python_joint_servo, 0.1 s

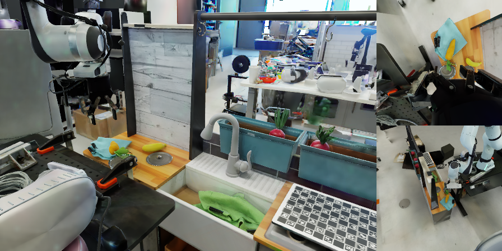R joints 1 31 16 -129 -25 158 145, 495 181 157, 0 0 -100, 96 -28 1, 68. Camera 18 -554 497, 73 56 -40, 61 -80 0
arm.servo_j([0.023, 0.540, 0.272, -2.254, -0.441, 2.761, 2.526])
arm.gripper.move(0.068)

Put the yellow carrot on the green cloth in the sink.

arm.servo_j([0.108, 0.677, 0.199, -2.118, -0.414, 2.770, 2.723])
arm.gripper.move(0.063)
